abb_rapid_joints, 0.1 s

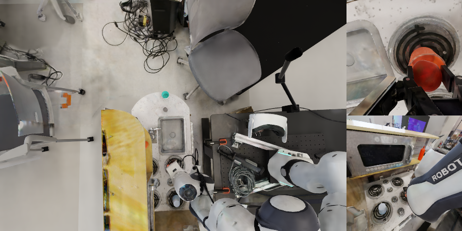R joints 15 49 -6 -122 19 179 3, 558 45 72, 14 -3 -99, 18 98 0, 44. Camera 565 -215 1078, 0 -6 -100, -100 0 0
MoveAbsJ [14.6,48.6,-6.2,-121.8,19.2,178.6,2.5], vmax, fine, tool0;
g_MoveTo 44.2;

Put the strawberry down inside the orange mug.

MoveAbsJ [14.5,48.7,-6.0,-121.8,19.2,178.7,2.5], vmax, fine, tool0;
g_MoveTo 4.2;
